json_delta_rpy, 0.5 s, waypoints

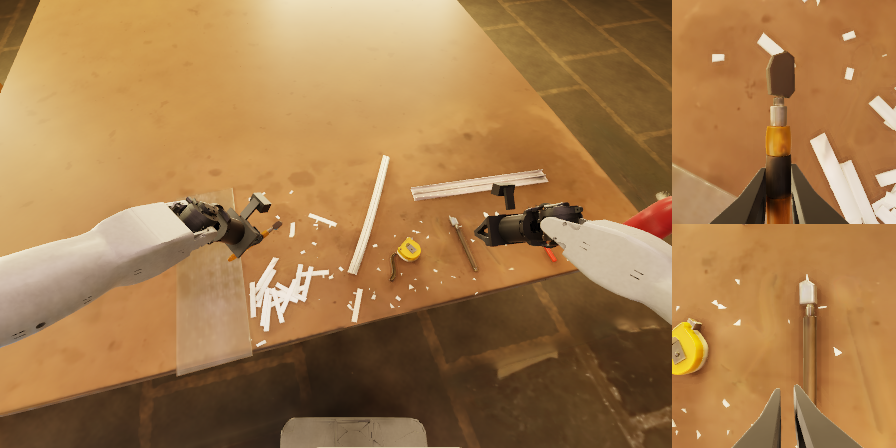R 564 -290 109, 42 30 -86, 22 -95 -22, 8. L 558 261 87, 31 -33 -89, -74 -68 -1, 15. Base. Head 0 58. Camera 159 63 810, 52 0 -85, 0 -100 0

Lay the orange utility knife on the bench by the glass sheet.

{"right": {"position": {"x": -17.6, "y": 0.5, "z": -32.7}, "rotation": {"roll": -6.0, "pitch": 0.8, "yaw": 0.2}, "grip": 0.20}, "left": {"position": {"x": -45.4, "y": 78.9, "z": 0.6}, "rotation": {"roll": 0.4, "pitch": -0.2, "yaw": 19.4}, "grip": 0.00}, "head": {"pan": 0.0, "tilt": 0.1}}
